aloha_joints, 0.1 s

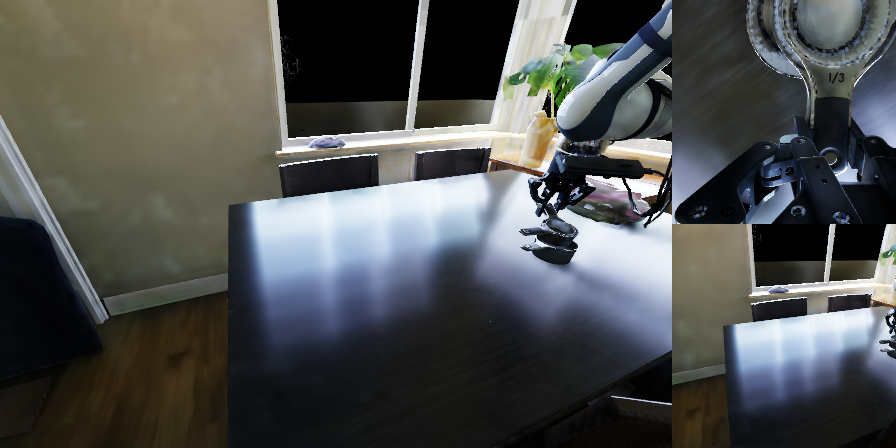R joints -25 36 -4 -108 3 153 13, 587 -324 94, 12 -9 -99, 69 73 2, 28. Camera 284 461 382, 79 -42 -45, -47 -88 0
[-0.429, 0.631, -0.072, -1.887, 0.047, 2.671, 0.231, 0.32]

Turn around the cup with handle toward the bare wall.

[-0.654, 0.599, 0.195, -1.943, -0.021, 2.735, -0.440, 0.00]
